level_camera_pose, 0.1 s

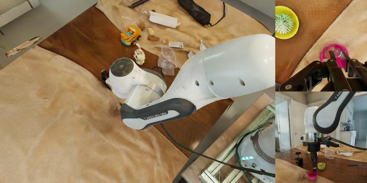R -50 827 330, 2 100 1, -6 1 -100, 18. Camera 896, -2 89 46, 100 2 0
R488707332502600501494501400018

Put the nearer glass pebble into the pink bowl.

R484708332500600500494500400000
